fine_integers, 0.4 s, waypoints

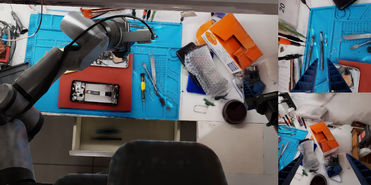R 337 -328 225, 78 20 -60, 25 -97 1, 101. L 498 45 63, 29 -42 -86, -96 -9 -27, 21. Camera 138 7 1120, 17 1 -99, 4 -100 0
33716,-32760,22547,-26922,-3410,-13575,10100,49750,4506,6345,21052,-20377,7874,2058

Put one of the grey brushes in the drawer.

33716,-32760,22547,-26922,-3410,-13575,10100,51152,2270,5248,20999,-19460,7616,2051
